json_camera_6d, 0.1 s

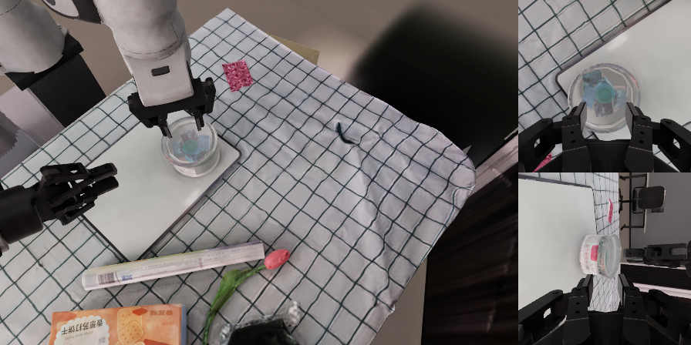R -256 11 571, 74 -38 55, 26 -60 -76, 30. L -134 -83 605, 1 47 88, -96 26 -13, 45. Camera 621, 0 -44 -90
{"right": {"position": [-0.256, 0.011, 0.571], "rotation": [-0.618, -0.703, 0.351, 0.255, -0.602, -0.757], "gripper": 0.030}, "left": {"position": [-0.134, -0.083, 0.605], "rotation": [0.295, 0.841, -0.454, -0.956, 0.263, -0.133], "gripper": 0.045}}

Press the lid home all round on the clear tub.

{"right": {"position": [-0.255, 0.012, 0.571], "rotation": [-0.617, -0.703, 0.353, 0.256, -0.603, -0.755], "gripper": 0.030}, "left": {"position": [-0.142, -0.080, 0.602], "rotation": [0.304, 0.856, -0.419, -0.953, 0.270, -0.139], "gripper": 0.045}}
